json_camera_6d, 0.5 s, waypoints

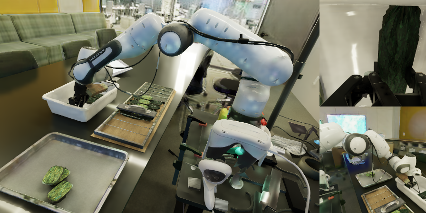R -447 17 971, -36 83 42, -29 33 -90, 42. Camera 586, 12 -86 -50
{"arm": {"position": [-0.447, 0.017, 0.971], "rotation": [0.886, 0.448, -0.122, -0.289, 0.326, -0.900], "gripper": 0.042}}

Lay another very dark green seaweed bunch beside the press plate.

{"arm": {"position": [-0.410, -0.093, 0.921], "rotation": [0.893, 0.430, -0.131, -0.288, 0.323, -0.902], "gripper": 0.001}}
